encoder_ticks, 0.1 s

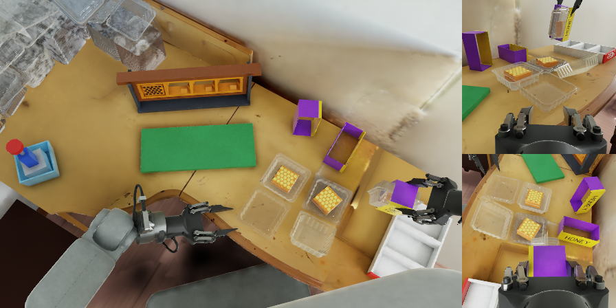R joints 19 -33 -81 118 29 -7 -39, 278 -421 169, 43 32 -84, 81 -56 20, 57. L joints 35 -55 33 -74 -24 -15 47, 353 -52 30, -4 -94 -34, -100 4 0, 51. Camera 115 8 1083, 36 -9 -93, -25 -97 0
2267,1677,1126,3395,2383,1965,1600,57,2452,1426,2420,1210,1779,1876,2585,51

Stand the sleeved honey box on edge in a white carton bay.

2258,1661,1165,3310,2443,1962,1505,55,2452,1427,2420,1207,1781,1874,2583,51
